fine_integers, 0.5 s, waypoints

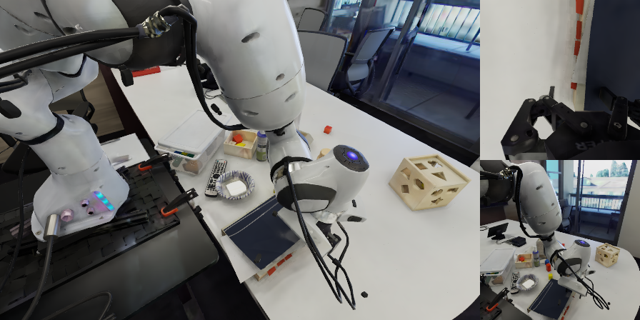R 443 -364 67, 2 9 -100, -3 100 9, 80. Camera 81 -543 684, 43 62 -66, 82 -57 0
44327,-36401,6721,-431,31161,1394,8011

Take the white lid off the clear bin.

44435,-30139,11315,-1392,31246,1359,7111
